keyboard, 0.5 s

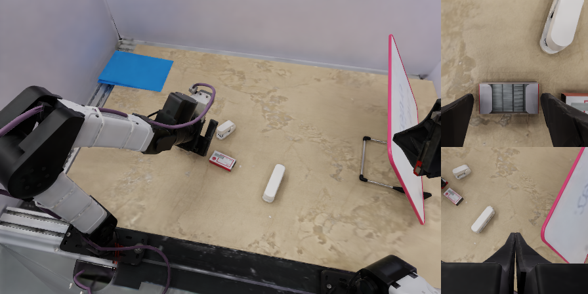R 280 352 250, -15 43 89, 99 0 17, 0. L -72 680 467, 32 71 62, 89 0 -46, 77. Camera 711, 0 84 54, 100 0 0

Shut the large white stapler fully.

L> a18 r40 s12 k3 e1 j2 z6
